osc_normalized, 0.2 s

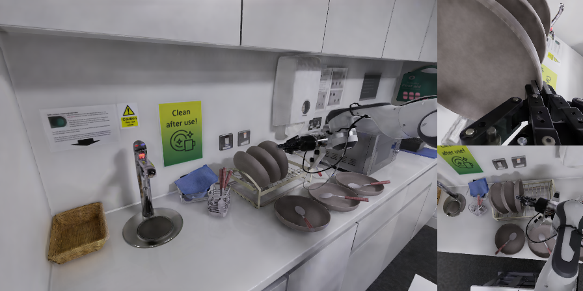R 708 -166 223, 49 86 -11, -46 36 81, 7. Camera 142 627 555, 75 -58 -33, -61 -79 0

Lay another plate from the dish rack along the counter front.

[0.000, -0.072, 0.009, 0.155, 0.000, 0.002, 1.00]
